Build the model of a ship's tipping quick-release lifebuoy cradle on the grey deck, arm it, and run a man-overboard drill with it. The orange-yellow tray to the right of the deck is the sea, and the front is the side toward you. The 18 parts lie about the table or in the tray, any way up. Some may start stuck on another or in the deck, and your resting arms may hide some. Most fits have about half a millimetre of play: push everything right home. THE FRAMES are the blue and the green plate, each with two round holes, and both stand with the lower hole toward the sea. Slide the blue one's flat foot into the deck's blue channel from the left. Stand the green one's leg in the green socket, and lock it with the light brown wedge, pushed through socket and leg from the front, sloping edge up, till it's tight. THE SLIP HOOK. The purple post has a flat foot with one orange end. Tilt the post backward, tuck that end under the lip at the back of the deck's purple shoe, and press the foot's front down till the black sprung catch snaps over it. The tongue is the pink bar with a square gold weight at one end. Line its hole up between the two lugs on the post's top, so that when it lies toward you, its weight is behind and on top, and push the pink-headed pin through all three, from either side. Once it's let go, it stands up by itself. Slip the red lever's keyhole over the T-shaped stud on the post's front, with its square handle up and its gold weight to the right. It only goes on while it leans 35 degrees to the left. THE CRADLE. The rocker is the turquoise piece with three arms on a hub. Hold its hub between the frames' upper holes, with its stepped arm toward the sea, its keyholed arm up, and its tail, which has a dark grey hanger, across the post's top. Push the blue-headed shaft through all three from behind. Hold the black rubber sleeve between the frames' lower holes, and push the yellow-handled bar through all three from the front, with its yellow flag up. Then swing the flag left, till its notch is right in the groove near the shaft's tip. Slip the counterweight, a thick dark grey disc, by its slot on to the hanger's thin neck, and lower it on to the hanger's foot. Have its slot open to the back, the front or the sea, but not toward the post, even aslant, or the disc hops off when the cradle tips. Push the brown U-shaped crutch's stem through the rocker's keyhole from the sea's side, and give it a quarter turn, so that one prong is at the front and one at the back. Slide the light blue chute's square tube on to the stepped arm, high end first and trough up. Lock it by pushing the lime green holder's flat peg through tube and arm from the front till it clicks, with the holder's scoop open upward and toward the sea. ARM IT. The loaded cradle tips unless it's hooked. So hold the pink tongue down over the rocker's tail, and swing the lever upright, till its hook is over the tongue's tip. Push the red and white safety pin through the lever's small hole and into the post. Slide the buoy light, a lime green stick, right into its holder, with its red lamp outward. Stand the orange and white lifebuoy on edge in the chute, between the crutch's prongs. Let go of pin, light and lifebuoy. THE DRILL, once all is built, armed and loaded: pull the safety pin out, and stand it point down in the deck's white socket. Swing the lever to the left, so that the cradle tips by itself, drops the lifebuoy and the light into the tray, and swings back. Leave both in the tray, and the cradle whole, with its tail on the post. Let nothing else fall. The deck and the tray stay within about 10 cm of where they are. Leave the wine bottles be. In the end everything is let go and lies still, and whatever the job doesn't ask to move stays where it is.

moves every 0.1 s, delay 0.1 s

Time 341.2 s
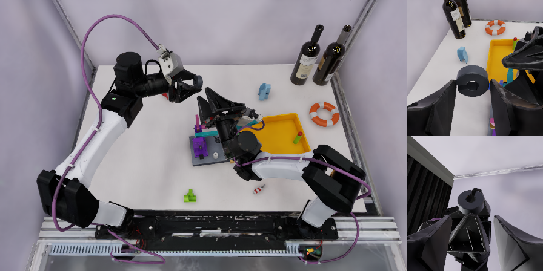C560 R500656382475468591454587518052 L495652386595511529527518405038

R489493516505502497500
R486494517505501496500
R487497514503500496500
R488498512502499496500
R491500507501499497500
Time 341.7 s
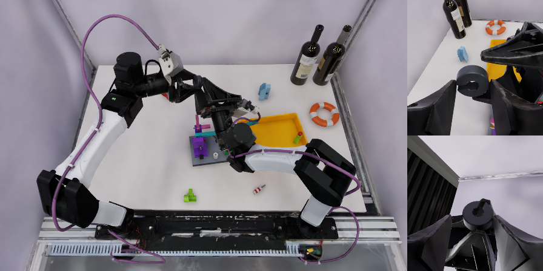C560 R497652388478465591455586522053 L495651387595511529527518406038

R493502504501498497500
R494503502501498497500
R495504501501498498500
R495504501501498498500
R495504501
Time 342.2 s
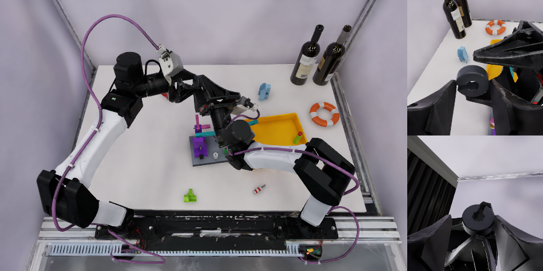C560 R497651389477465591455587522053 L495651387595511529527518406038

R495504501
R496504501
R497503500
hold
hold
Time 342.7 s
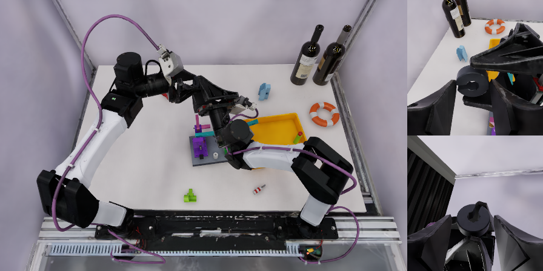C560 R495652389475465590456587522053 L495652386595512529527518405038

R501499500501501500460
R501500500500501500460
R501500500500501500460
R502499500500501500463
R502499500500501500463
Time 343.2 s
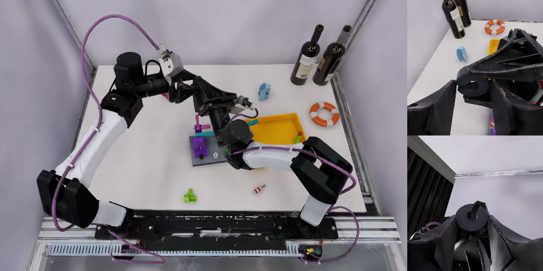C560 R495652389475464590457587522038 L495652386595511529527518405038

R502499500500501500463
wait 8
L500500500500500500514
L500500500500501501512
L499500500500500501512
R500499498 L498499499
R499498498 L490496496
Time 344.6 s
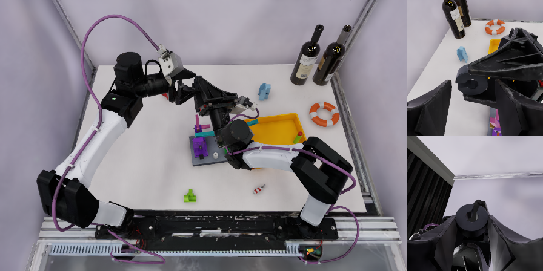C560 R496653390476465591458588523038 L495652386595511529527518405049

R499498498 L483493494
R499498498 L473489489
R499499498 L468485484
R499498498 L478488483500503500500
R499499498 L489492485500504500500
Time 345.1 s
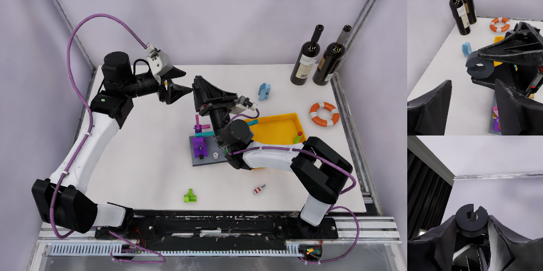C560 R496653390476465591458588523038 L486648385594511534531519407049

R499499498 L499498489499505501500
R499499498 L501502493498505501500
R499499498 L501502495498504501500
R499499498 L501501496499504501500
L501500498499503500500
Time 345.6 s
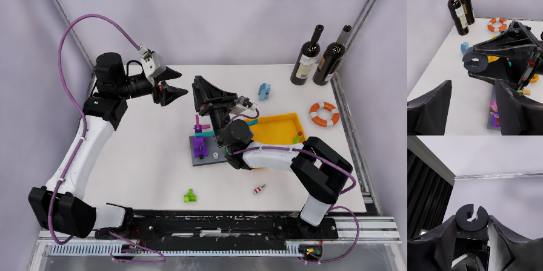C560 R496653390476465591457588523038 L485647383594511531528519406049

hold
hold
L499502502
L499501502
hold
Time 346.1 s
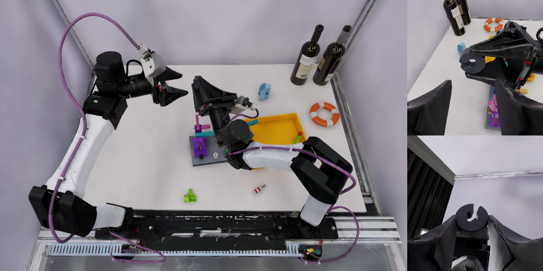C560 R495653389476465590457588523038 L486648382595512529526518405049

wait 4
R499490494 L491503502498497501500
R498480488 L481506503495494502500
R501465480 L467521512488484504500
R502455475499500499490 L457533519482476505500
R500464477497503493490 L447549522476468507500
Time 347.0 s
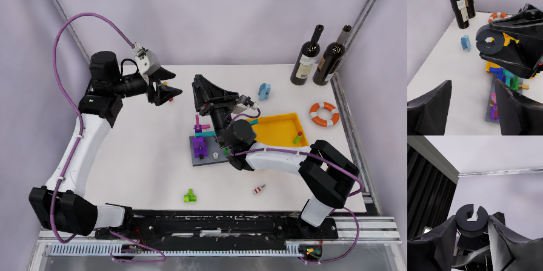C560 R496644384474463589455586523038 L478651386591516537536512407049

R497478483495505487490 L438563523471462509500
R486514492492509474490 L433573515467459510500
R475546499488511463490 L430579508465458511500
R469573500487514451490 L431577497466460511500
R470586498486514443490 L432574490468461511500
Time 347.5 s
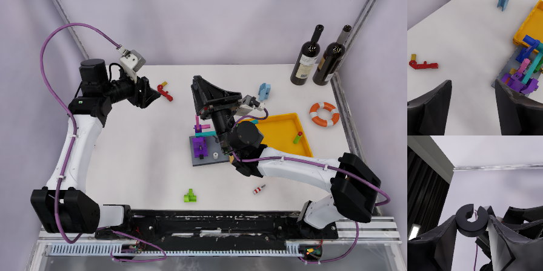C560 R494643376471474592475595519038 L454671392565541564573492432049

R477591495489514439490 L442563484473467510500
R483595494490514437490 L452553481477473509500
R492594492493513436490 L469535484484482506500
R499591489495511435490 L482523487490489504500
R507583486497509435490 L491515490494493502500
